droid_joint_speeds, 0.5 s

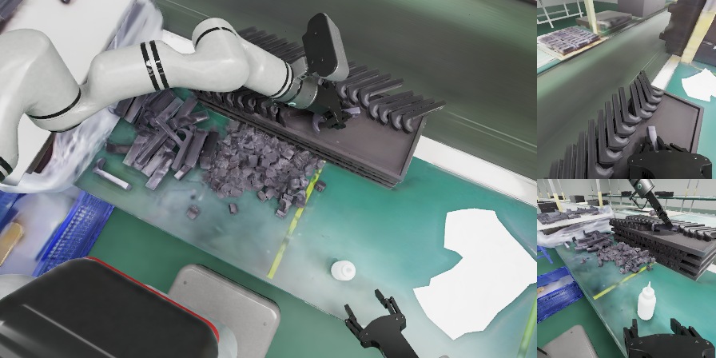R joints -33 74 -96 -97 -61 -56 83, 204 -281 80, 48 60 -64, 78 -63 0, 60. L joints -77 -101 126 46 98 44 -166, 517 -89 145, 39 -55 -74, -81 -58 1, 12. Camera 176 -93 763, 24 12 -96, 45 -89 0

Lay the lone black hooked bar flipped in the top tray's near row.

[0.00, 0.00, 0.00, 0.00, 0.00, 0.00, 0.00, 0.07, 0.02, -0.04, 0.00, -0.05, 0.00, -0.04, 0.05, 1.00]
